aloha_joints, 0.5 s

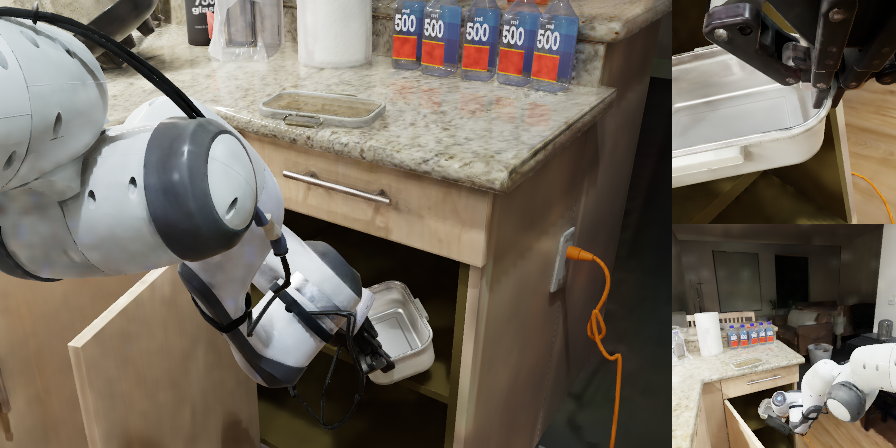R joints 12 101 -15 -42 -49 162 120, 779 45 -349, 52 -33 -79, -75 -61 -24, 7. Camera -39 -345 328, 78 46 -43, 51 -86 0
[0.217, 1.758, -0.270, -0.725, -0.848, 2.833, 2.088, 0.07]

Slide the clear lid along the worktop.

[0.220, 1.753, -0.274, -0.736, -0.857, 2.838, 2.101, 0.29]
